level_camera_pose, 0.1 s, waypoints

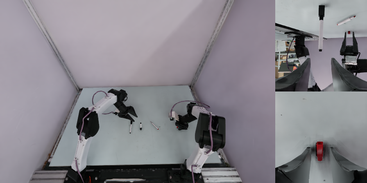R 284 846 403, -48 87 7, 15 0 99, 34. L -52 743 421, 52 79 -32, 49 3 87, 35. Camera 864, -3 74 68, 100 3 0
R571712351452587507515500599034 L487686355552579468549503587035

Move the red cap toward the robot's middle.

R570712350452587507516501599034 L487686355552579468548504588036
